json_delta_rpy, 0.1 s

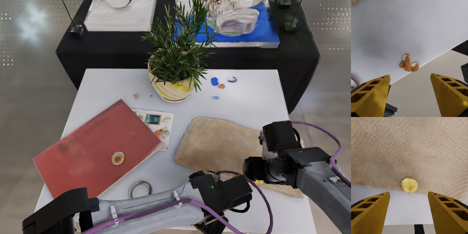R 261 -225 63, 23 -1 -97, -3 -100 0, 67. L 133 -42 54, -1 -1 -100, -57 -82 2, 76. Camera 47 -6 728, 51 6 -86, 6 -100 -4

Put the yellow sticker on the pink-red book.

{"right": {"grip": 0.73}, "left": {"grip": 0.81}}
